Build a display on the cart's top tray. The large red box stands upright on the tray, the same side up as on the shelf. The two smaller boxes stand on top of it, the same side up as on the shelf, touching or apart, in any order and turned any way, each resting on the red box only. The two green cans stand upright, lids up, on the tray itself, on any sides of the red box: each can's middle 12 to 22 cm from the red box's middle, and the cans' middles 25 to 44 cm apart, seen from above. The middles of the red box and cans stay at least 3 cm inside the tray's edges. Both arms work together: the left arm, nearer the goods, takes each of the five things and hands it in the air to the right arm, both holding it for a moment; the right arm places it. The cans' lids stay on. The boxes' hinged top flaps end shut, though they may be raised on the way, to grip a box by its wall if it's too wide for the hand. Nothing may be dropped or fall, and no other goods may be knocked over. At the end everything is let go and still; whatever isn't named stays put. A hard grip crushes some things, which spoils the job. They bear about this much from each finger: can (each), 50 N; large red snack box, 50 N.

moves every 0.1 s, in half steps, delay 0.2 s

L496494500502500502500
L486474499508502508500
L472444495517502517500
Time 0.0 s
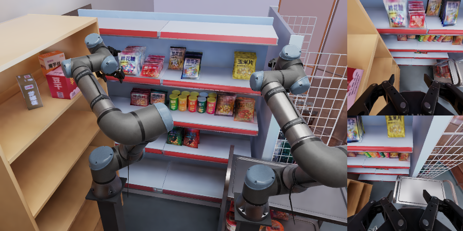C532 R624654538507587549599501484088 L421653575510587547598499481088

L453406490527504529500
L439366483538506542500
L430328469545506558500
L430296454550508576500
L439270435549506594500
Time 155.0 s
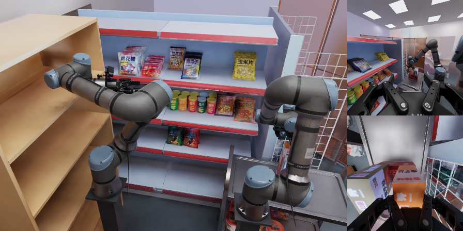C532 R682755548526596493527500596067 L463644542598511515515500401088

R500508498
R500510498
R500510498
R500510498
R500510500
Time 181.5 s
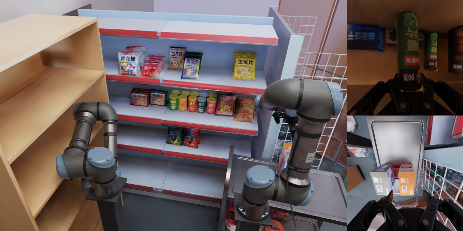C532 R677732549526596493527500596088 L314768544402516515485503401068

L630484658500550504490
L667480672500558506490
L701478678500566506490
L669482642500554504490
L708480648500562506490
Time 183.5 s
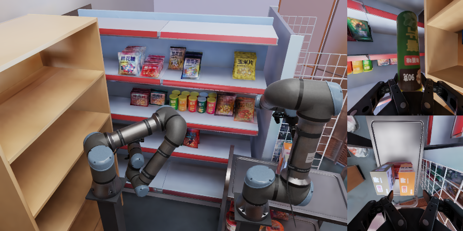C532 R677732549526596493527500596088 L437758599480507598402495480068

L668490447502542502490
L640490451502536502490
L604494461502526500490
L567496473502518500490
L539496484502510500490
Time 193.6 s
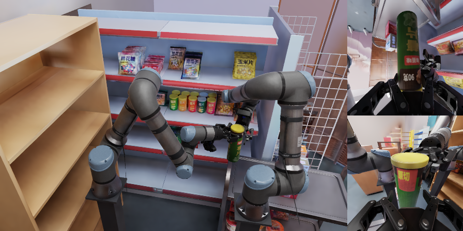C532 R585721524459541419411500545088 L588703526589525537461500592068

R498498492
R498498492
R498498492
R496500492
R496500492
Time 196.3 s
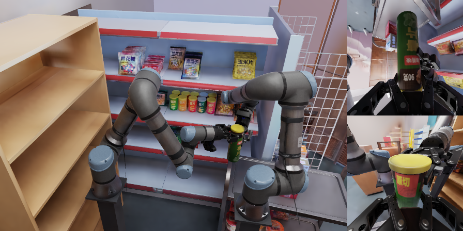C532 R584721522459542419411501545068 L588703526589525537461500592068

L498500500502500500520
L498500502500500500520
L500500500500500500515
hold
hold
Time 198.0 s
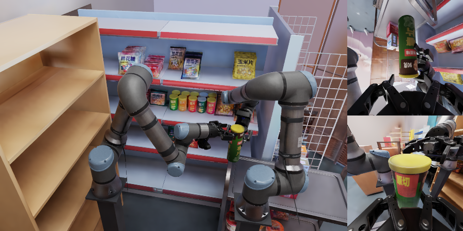C532 R584721522459542419411501545068 L576693521589525538461500592088

L478486491
L490494497
L494498498
hold
hold
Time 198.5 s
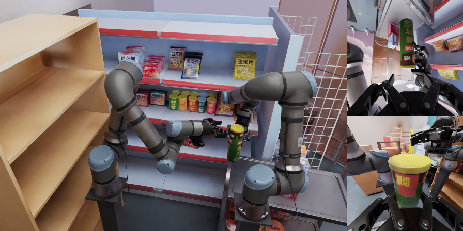C532 R584721522459542419411501545068 L571690519589525538461500592088

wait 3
R506508500500498500490
R520526501502488500490
R544554506506476500490
R571588510508458500490
R601620519510442499490
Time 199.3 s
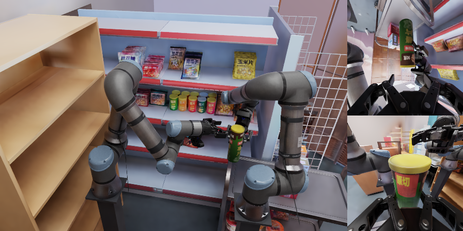C532 R585722522461542418410501543068 L571690519589525538461500592088

R628648530510428499490
R650668540510416499490
R667682552506406500490
R675688563504402500490
R637644553502424500490
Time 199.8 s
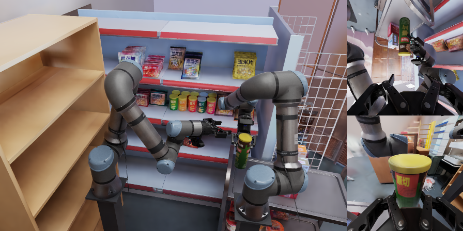C532 R603742525490547412401500511068 L571690519589525538461500592088

R635640561498424500490
R629632566496426500490
R630632571494424498490
R622624572492426498490
R606606567492436498490
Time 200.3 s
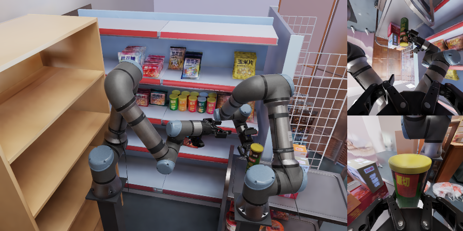C532 R625765534527547416405500469068 L571690519589525538461500592088

R579580552494452498490
R550552536496468498490
R529530521496482500490
R515516511498490500490
R506508506
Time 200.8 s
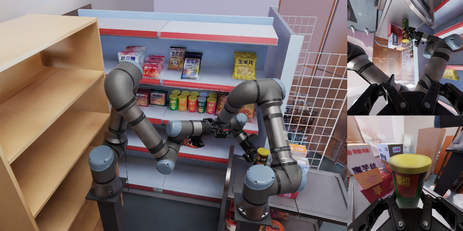C532 R637778543550544425417499444068 L571690519589525538461500592088

R502504502
hold
hold
hold
hold
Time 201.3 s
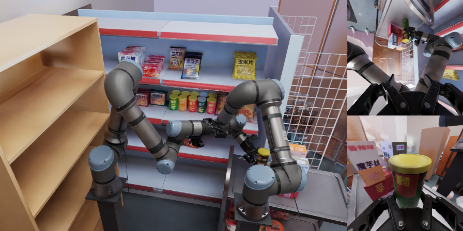C532 R638779543551544426418499442068 L571690519589525538461500592088

hold
R500502498
R500504500
R500506500
R500508500
R500508500
R500508500
R498508502
R498508502
R498508502
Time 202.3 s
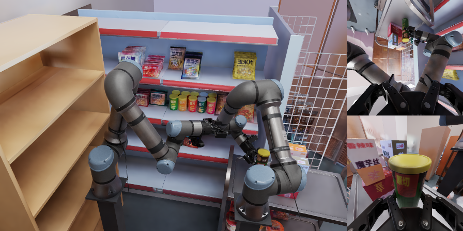C532 R638780543551543426418499442068 L571690519589525538461500592088

R498508502
R500508502
R500508502
R500508502
R500508502
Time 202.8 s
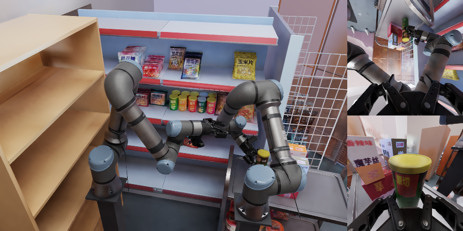C532 R638781543551543426418498442068 L571690519589525538461500592088

R500508502
R500508502
R500508502502500500490
R498508502
R498508502
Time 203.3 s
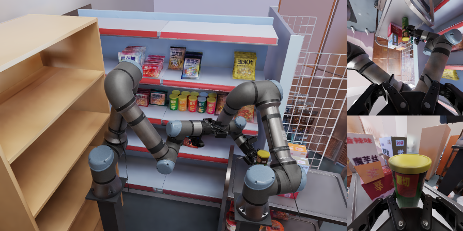C532 R638783543551543426418498442068 L571690519589525538461500592088

R500508502
R500508500
R500508500
R500508500
R500508500
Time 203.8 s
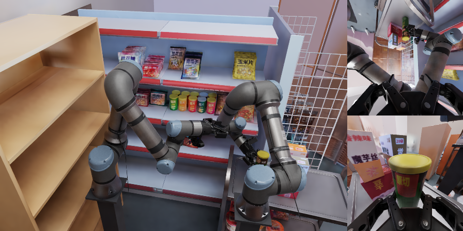C532 R638784543551544426418499442068 L571690519589525538461500592088

R500508500
R500508502
R500508502
R500508502
R500508502
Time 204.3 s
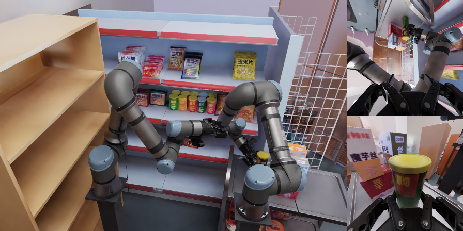C532 R638785543551544426418499442068 L571690519589525538461500592088

R500508502
R500508502
R500508502
R500508502
R500508502
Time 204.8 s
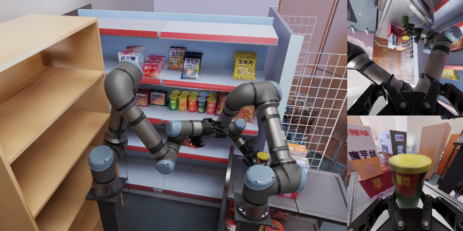C532 R638786543551544426418499442068 L571690519589525538461500592088

R500508502
R500500500
hold
R500498500
R500496500
R498494500
R498492502
R498492502
R498492502500500500514
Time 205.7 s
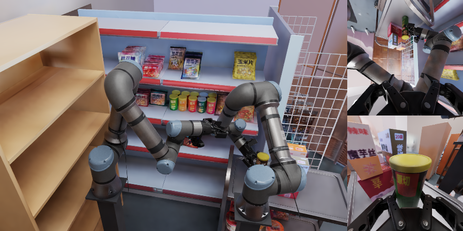C532 R638787542551544426418499442068 L571690519589525538461500592088

R500494502500500500514
R500496502500500500514
R500496502500500500514
R500498502500500500513
hold
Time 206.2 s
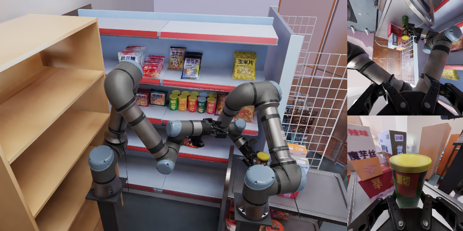C532 R638786542551543426418499442082 L571690519589525538461500592088

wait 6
R481472525
R464442550
R446414575500500500506
R435394591500500500506
R446412575500500500506
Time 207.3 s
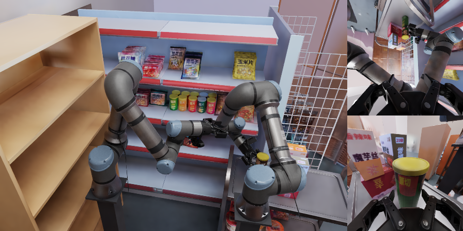C532 R636782546551543426418499442081 L571690519589525538461500592088

R461436552500500500506
R478462531
R489480515
R494490508
R496494504
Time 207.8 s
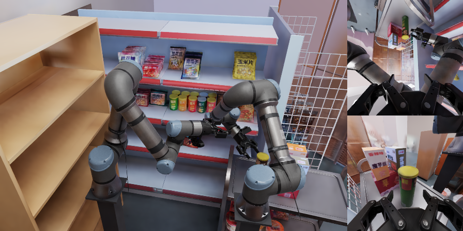C532 R629772555551543426418499442087 L571690519589525538461500592088

R498498502
hold
hold
hold
hold
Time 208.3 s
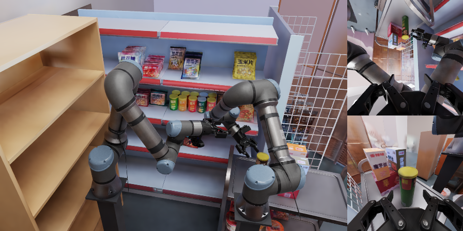C532 R629771556551544426418499442087 L571690519589525538461500592088

L495486490496502496500
L480452461487504485500
L452404420472508469500
L416352382453514450500
L375314358433520435500
L390346383441518445500
L362340387427524440500
L339346400413528438500
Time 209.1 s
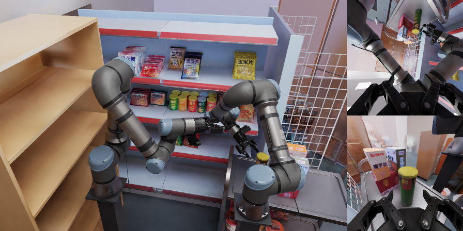C532 R629771556551544426418499442087 L561671504595512528470526592088

L315352413397536435500
L306368436385540436500
L320398463385542444500
L347430486398538455500
L388458500420532468500
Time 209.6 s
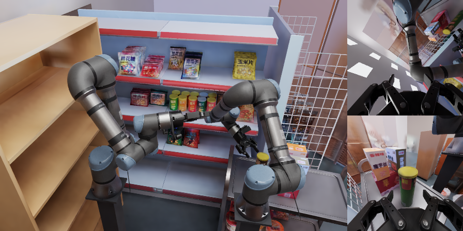C532 R629771556551544426418499442087 L536649490599489512500572569088

L428478506447522481500
L460492506469514490500
L480496505484506495500
L490500503492502498500
L494500500
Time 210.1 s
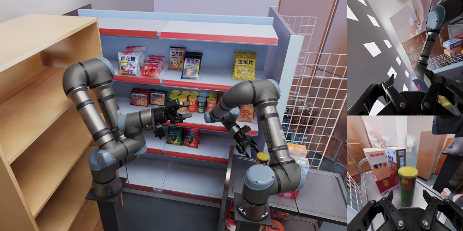C532 R629771556551544426418499442087 L522644490598478504518589541088

hold
hold
hold
hold
hold
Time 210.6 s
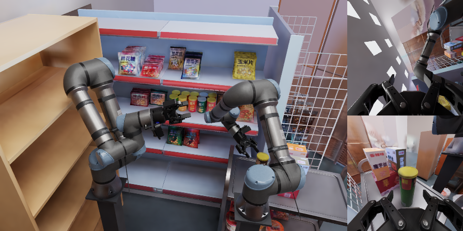C532 R629771556551543426418499442087 L521643490597478504519590539088

L496486492494506494500
L475450473473524481500
L439396451442548461500
L391338443405578441500
L340292458370606425500
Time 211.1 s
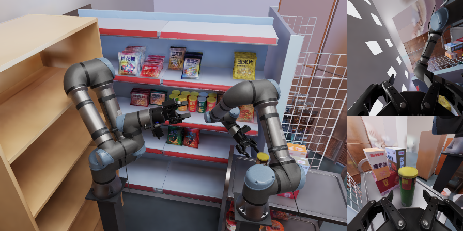C532 R629771556551543426418499442087 L520641489597474501524591533088

L359328477391590435500
L329322523372608428500
L312340582358620425500
L348378582385598440500
L347404636371608436500
